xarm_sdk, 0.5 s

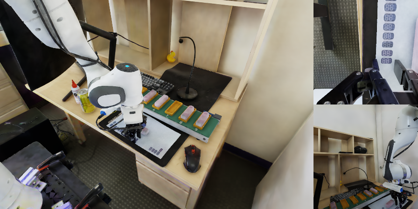R 435 -99 25, -1 -1 -100, 100 -2 -1, 30. Camera 86 -468 632, 62 45 -64, 58 -81 -1
arm.set_servo_cartesian([435.5, -99.5, 25.3, -179.4, 0.3, 88.9])
arm.set_gripper_position(292)

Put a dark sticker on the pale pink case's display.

arm.set_servo_cartesian([440.1, -101.0, 15.6, -179.4, 0.1, 89.1])
arm.set_gripper_position(297)
